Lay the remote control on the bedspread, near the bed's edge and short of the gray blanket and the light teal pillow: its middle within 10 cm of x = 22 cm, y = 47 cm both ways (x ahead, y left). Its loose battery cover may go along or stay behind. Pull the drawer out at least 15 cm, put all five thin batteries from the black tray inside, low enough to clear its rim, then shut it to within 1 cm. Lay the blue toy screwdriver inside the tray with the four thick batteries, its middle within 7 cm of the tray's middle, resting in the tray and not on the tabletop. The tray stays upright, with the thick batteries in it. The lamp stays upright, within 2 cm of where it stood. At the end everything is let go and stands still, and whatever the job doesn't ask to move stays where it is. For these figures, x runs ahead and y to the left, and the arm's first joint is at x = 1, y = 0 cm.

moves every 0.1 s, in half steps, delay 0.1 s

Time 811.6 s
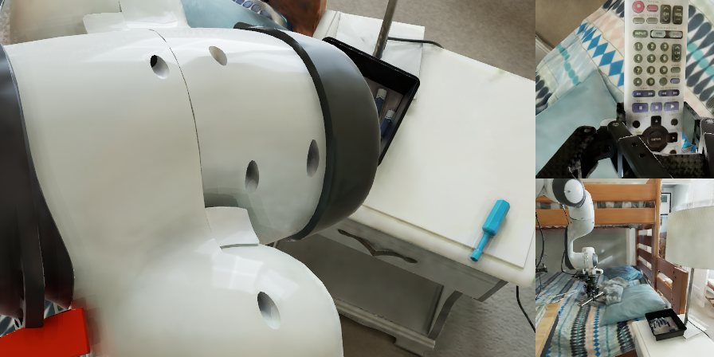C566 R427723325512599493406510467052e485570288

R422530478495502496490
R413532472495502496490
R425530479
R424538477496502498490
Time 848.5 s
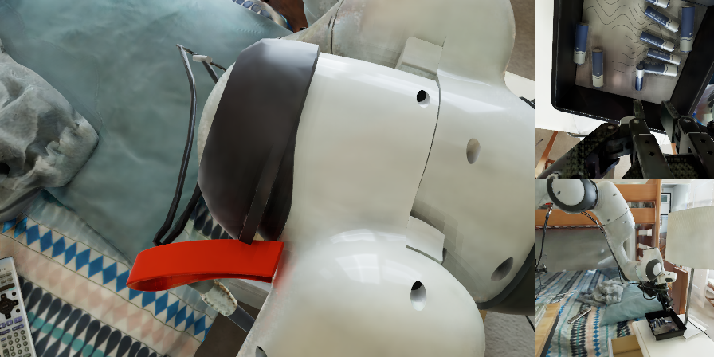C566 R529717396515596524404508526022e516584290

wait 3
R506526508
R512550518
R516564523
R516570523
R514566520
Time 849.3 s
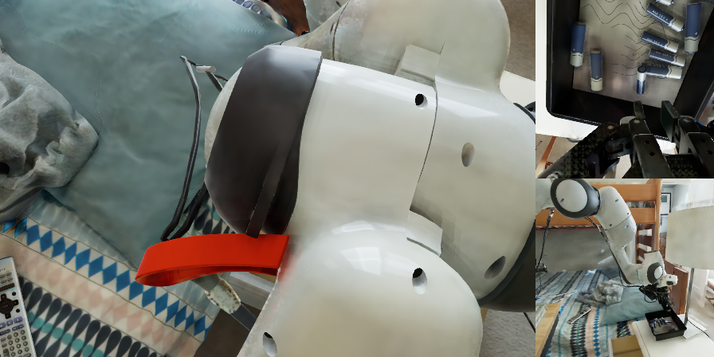C566 R530722397514596524404508527022e517588292

R512554518
R510542515
R510532515
R506520513
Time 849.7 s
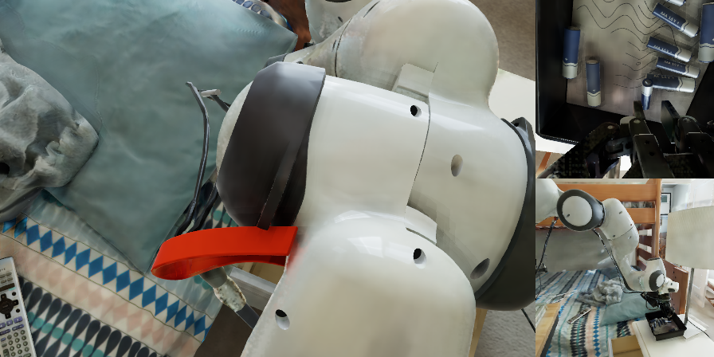C566 R531730398514596523404508528022e518596294

R505514511
R504512509
R506512508
R506514508
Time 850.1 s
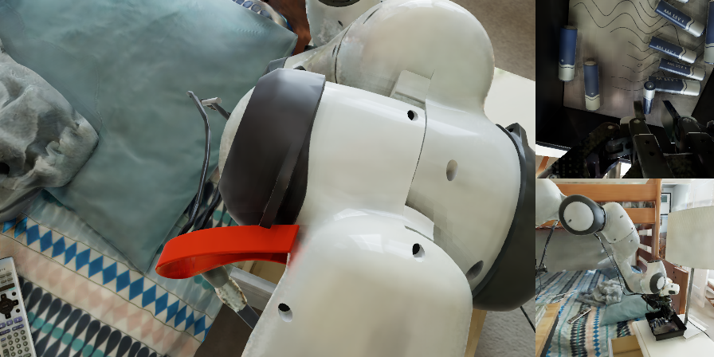C566 R531733399514596523404508528022e518599295

R506514508
R506514508
R505512507
R505512507
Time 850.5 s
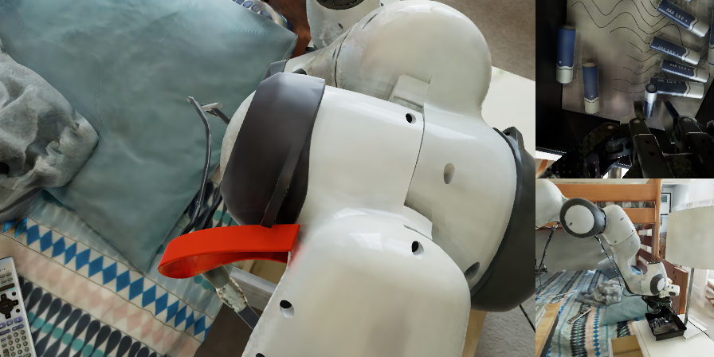C566 R532735399514596523404508528022e518600295

R503508505
R503504505
R503502505
R503500505
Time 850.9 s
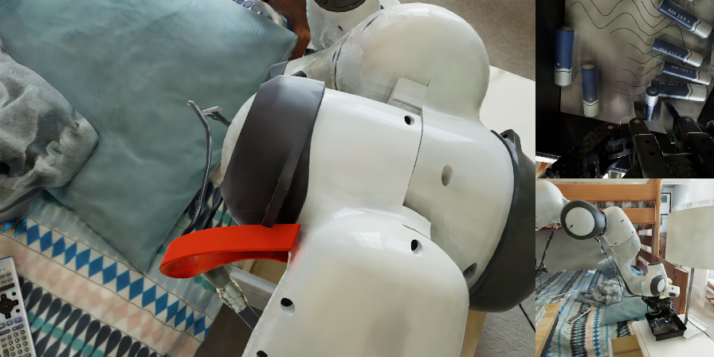C566 R532736400514596523404508528022e518601295

R503500505
R502502503
hold
hold
hold
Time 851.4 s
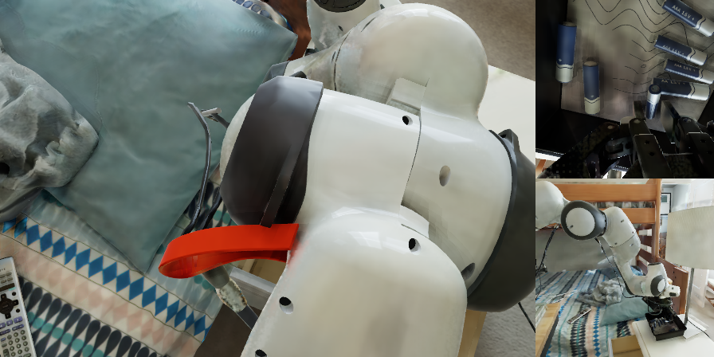C566 R532736400515596523404508526022e518602295

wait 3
R500500500
R500502500
hold
hold
R500502500499502498478
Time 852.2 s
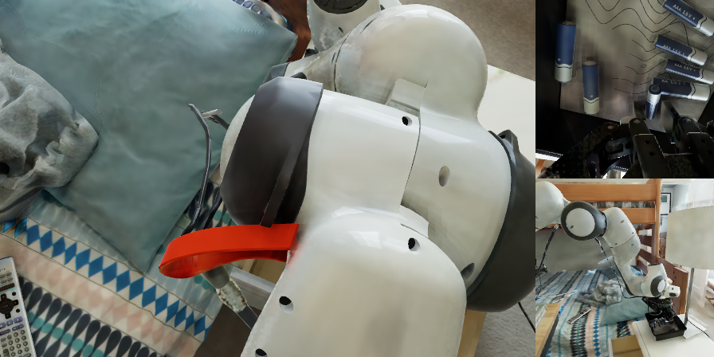C566 R532736400515596524404508526022e518602296

R500502500499502498478
R500502500500502500481
R500502500500502500490
R502502499500502500491
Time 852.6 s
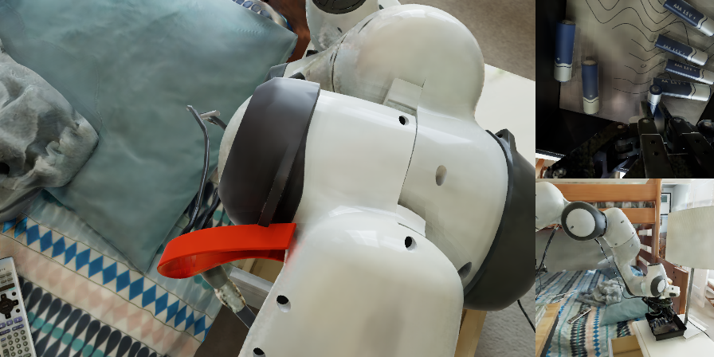C566 R532736400515596524404509526010e518602296

R502502499500502500491
R501496497
R499488496
R497480492
R495472489
R493452483
R489434476
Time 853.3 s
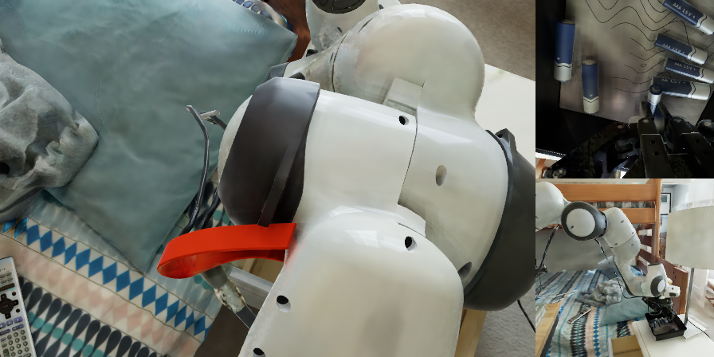C566 R532736401515596524404509526010e517601296

R484412465
R478398454
R476398454
R478406454
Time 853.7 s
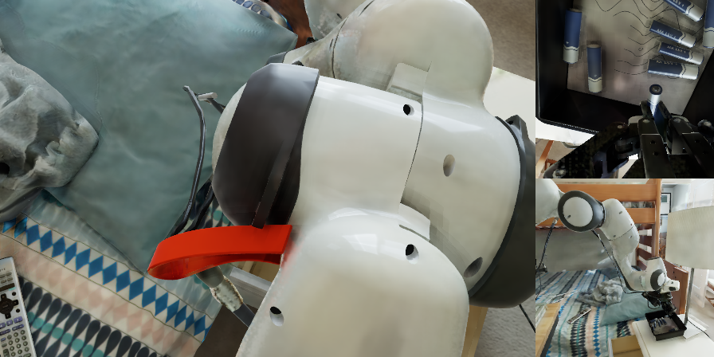C566 R532727401516595526404509527010e517595294

R483432458
R489458459494500502491
R492476460492500503491
R494486463492502503491
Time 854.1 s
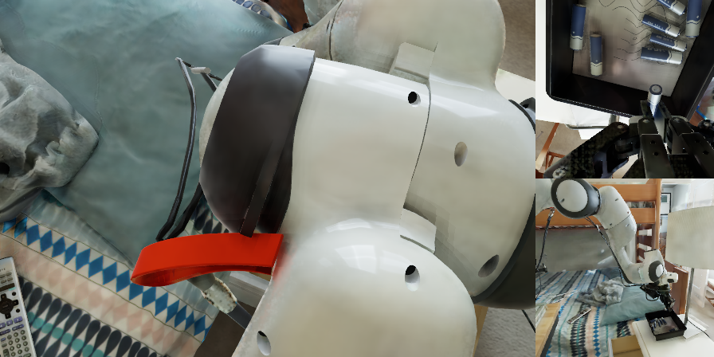C566 R530718400516595527404509526010e516587292

R494486466492502503491
R494484470494502502491
R495484475
R496486481
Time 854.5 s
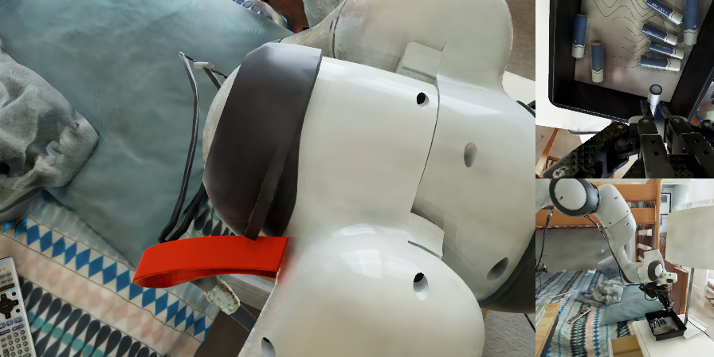C566 R529718397516596525404509527010e517585291

R498492487
R498498494
hold
R501506504
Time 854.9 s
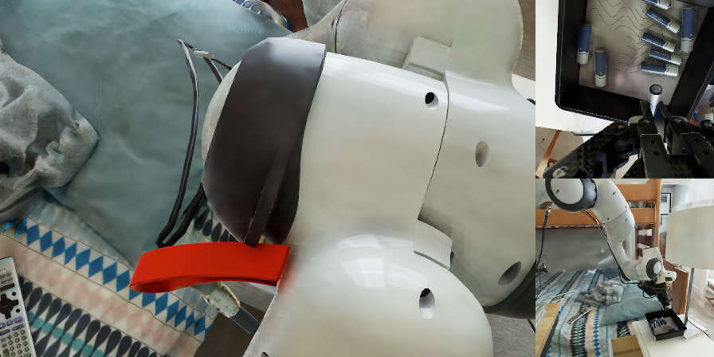C566 R529716395516596523404509527010e517583290

R502506506
R502504506
R502504506
R502504506
R502504506
R502504506
R502504506
R499508477499500498491
R494512446495500496491
R490516417493500493491
